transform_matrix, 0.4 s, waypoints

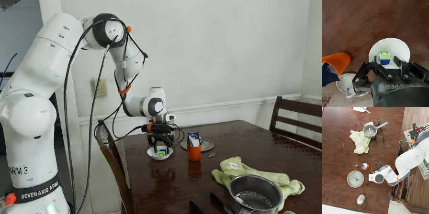R 579 73 30, 2 -3 -100, -46 89 -4, 63. Camera -102 -626 493, 69 69 -22, 70 -71 -5
matrix: -0.890 -0.456 0.020 0.579 -0.457 0.889 -0.032 0.073 -0.003 -0.037 -0.999 0.030; gripper: 0.063

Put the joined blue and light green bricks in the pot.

matrix: -0.888 -0.460 0.026 0.578 -0.460 0.887 -0.045 0.069 -0.002 -0.052 -0.999 0.030; gripper: 0.010
